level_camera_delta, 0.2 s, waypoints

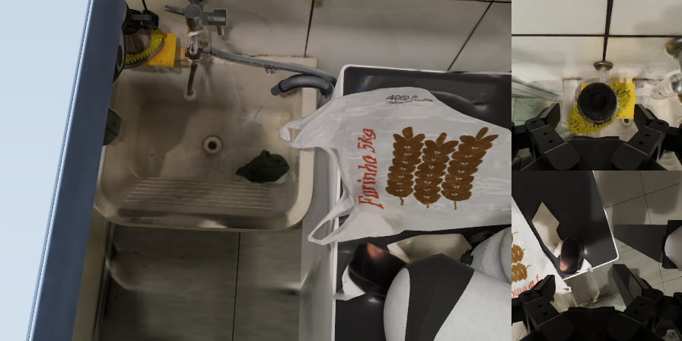R 268 757 83, -1 100 -3, -36 -3 -93, 85. L -252 915 614, 2 91 42, 100 1 -6, 85. Camera 1405, 0 94 33, 100 0 0

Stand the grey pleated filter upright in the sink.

L501526511500500500500
